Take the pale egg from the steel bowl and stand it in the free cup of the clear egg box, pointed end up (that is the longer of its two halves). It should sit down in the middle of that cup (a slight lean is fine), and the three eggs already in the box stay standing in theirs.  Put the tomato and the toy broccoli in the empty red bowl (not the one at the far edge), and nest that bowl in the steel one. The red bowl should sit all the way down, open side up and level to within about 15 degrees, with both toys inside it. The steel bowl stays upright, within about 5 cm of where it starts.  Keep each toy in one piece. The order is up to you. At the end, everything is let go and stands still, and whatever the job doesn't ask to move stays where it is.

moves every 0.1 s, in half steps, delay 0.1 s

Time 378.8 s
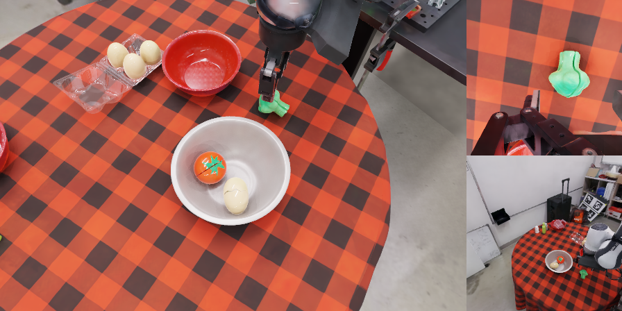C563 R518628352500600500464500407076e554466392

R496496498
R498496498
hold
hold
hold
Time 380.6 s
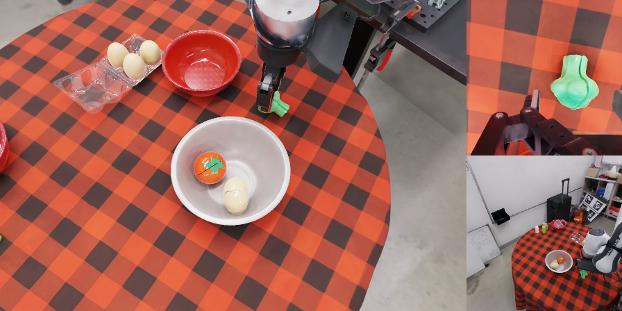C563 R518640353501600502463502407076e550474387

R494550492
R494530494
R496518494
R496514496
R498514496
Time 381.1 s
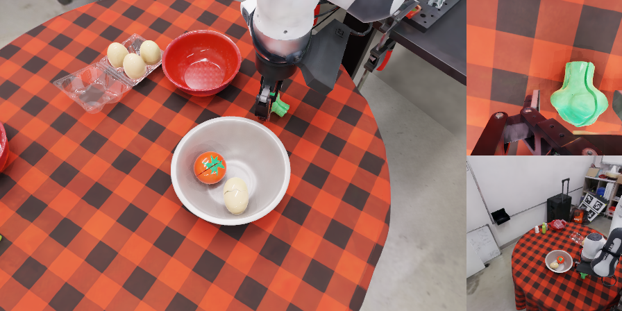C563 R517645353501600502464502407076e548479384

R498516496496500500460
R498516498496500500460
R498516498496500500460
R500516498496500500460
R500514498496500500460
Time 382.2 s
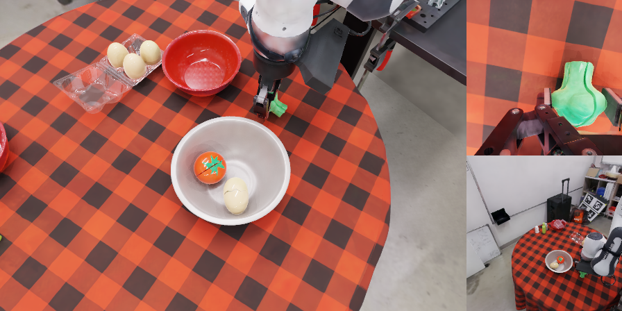C563 R515640351499600499462499408055e548477386

R418382566502568496490
R392422587502592496490
R377458595502602494490
R384502577502594494490
R392536555500584494490
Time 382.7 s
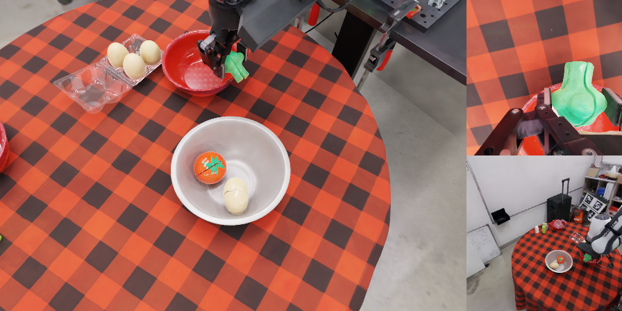C563 R493626365498600500421498439055e548470395

R432574526500556494490
R466602506500532494490
R490602492502516494490
R498590484500508496490
R502556484
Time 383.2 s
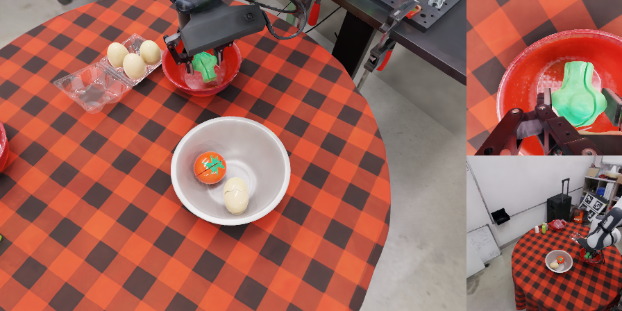C563 R485641370500600501409501458055e540479394

R504526488
R502504492
R500500500500500500490
hold
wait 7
R500498500500500500514
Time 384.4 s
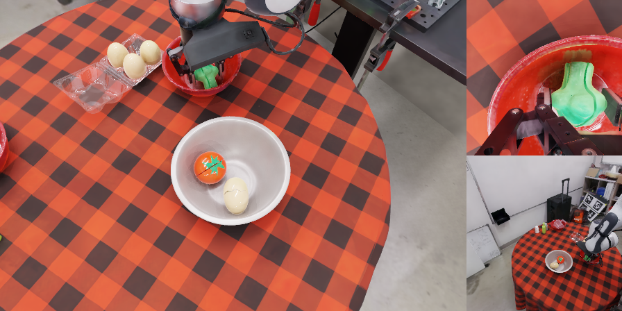C563 R485644370500600502409501458055e538483392

R500498500500500500512
R500498500500500500512
R500498500500500500506
R500468500
R500438500
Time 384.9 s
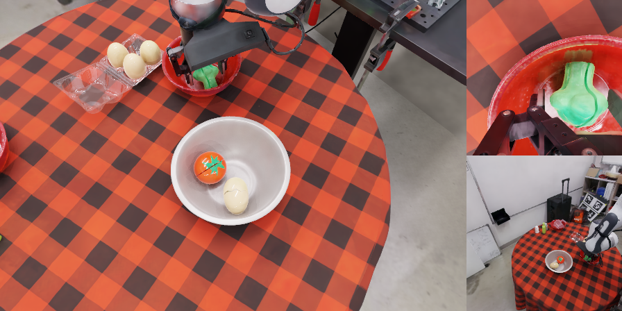C563 R485645370500600502409501458067e539482392

R500384494
R508338492502496498500
R528340446506476500500
R547362402512458502500
R561412362516442504500
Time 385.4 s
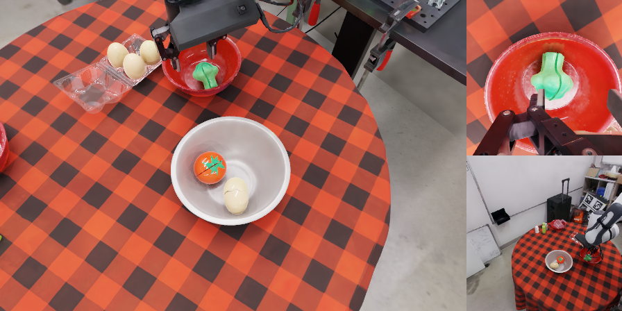C563 R481625363496600502414498450067e547474391

R565454344520436506500
R553482336524432506500
R535494338528432506500
R519502338530432506500
R509506336532432506500
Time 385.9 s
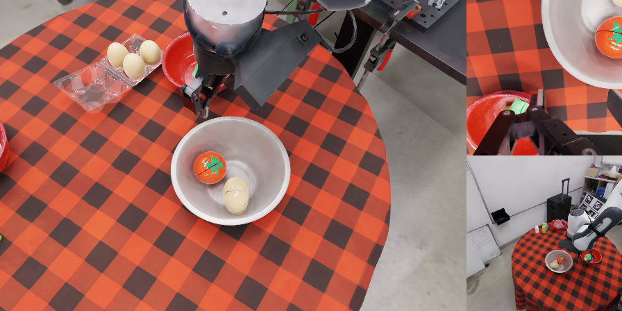C563 R493618330489599511444503417067e559473381

R491526370526444504500
R479546400522456504500
R476544452516472502500
R482532488512484500500
R490514502508492498500
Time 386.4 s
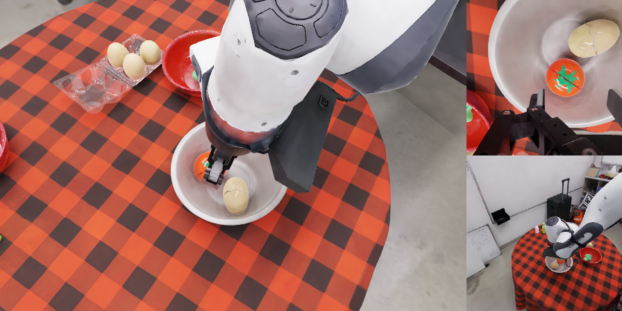C563 R493624311483597517466510407067e562483370

R494498506506494498500
R494490504506496498500
R496488504506496498500
R498490506506496498500
R498492506506496498500
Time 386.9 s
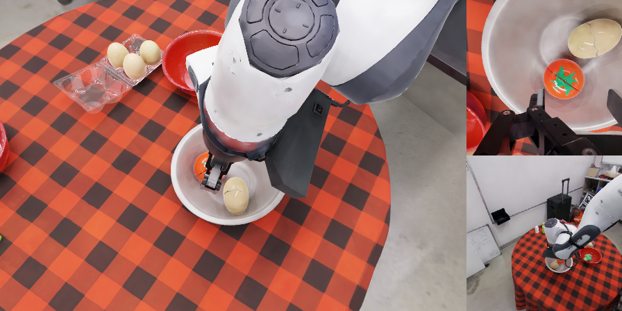C563 R492625311483597518467511406067e561485369

R500492506
R500494504
R500496502
hold
hold
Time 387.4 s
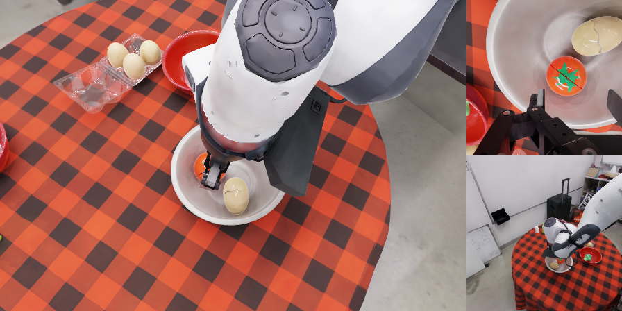C563 R492624312483596520468514406067e560486369

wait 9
R492528502
R484556504
R478586510
R472610510
R472606504
R476594498496498504500
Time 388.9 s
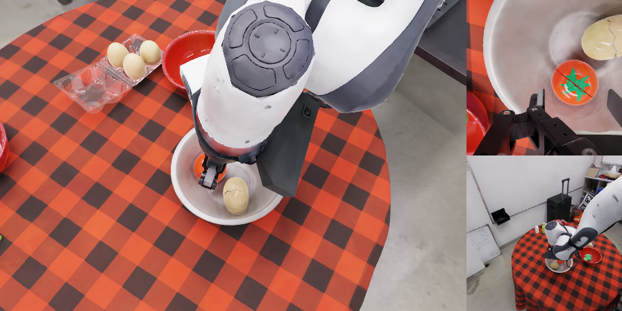C563 R490634316484596522468516407067e558491368

R484564494494498504500
R494538494494498504500
R496522492
R494514492
R494512492
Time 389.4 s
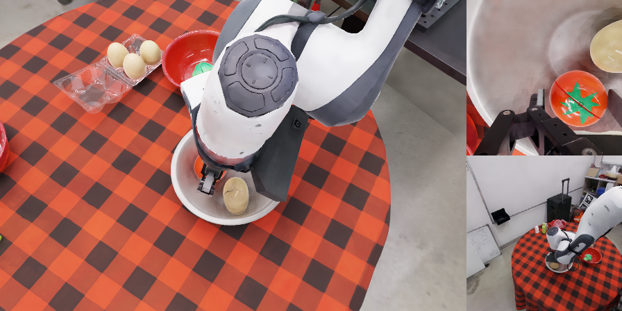C563 R490641317484596521468515406067e556496366

R496512494
R496512494
R496512494
R496512496
R498512500
R498508500
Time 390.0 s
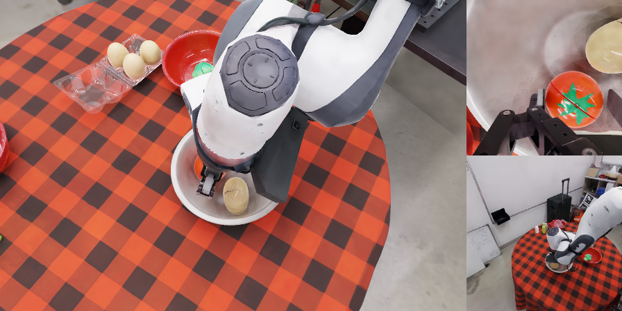C563 R489642316483597519469513406067e556497366

R498504500
hold
hold
hold
hold
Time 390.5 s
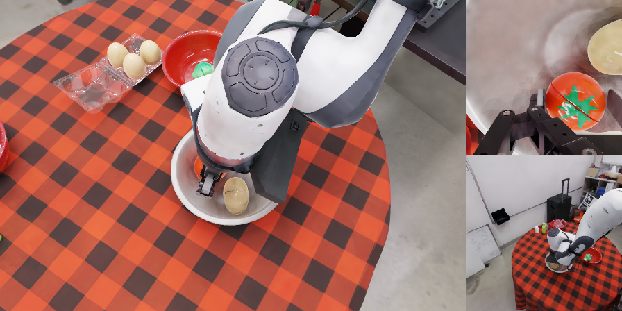C563 R489642316482597519469513406067e556497366

hold
hold
hold
hold
R498500502500502500460
R498502502500502500460
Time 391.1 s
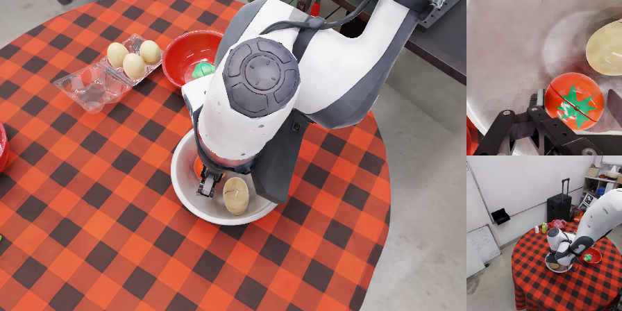C563 R489642316482597519468512406065e556497365

R500502500500500500460
R500502502502500500460
R502502502502500500460
R502502502502500500460
R506474498502500500460
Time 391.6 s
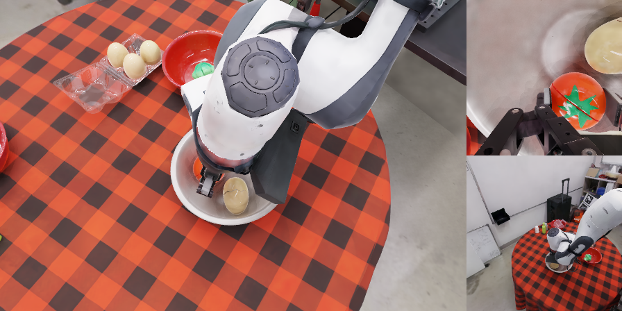C563 R489642316482597519468512406055e557497366

R510446494
R510394500500504500490
R510348510500506498490
R508354568492534498490
R509378624484560498490
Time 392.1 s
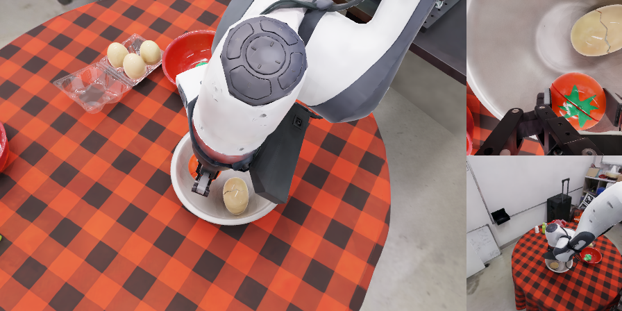C563 R487629313481597518464510407055e558490369

R511426676478580496490
R515460698474590496490
R517480700472596496490
R517484696472598496490
R517480688472598496490
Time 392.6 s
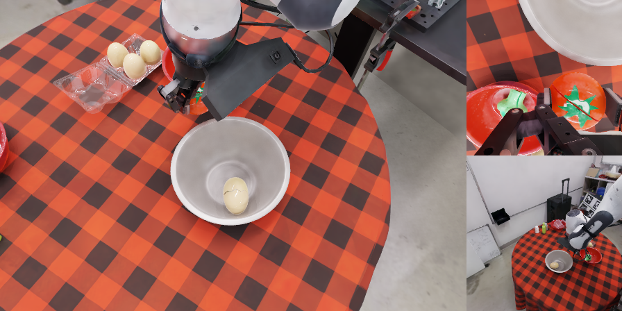C563 R483622346491599513419500441055e557475381

R517476682474598496490
R511478672476598494490
R507484662478596492490
R509522604482566494490
R512558550488536498490
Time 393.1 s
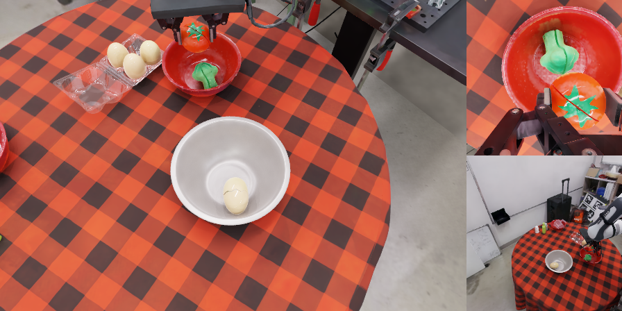C563 R480624380500600503400500499055e549470392

R516582508492514500490
R516598490
R508588488
R496572492
R492542496
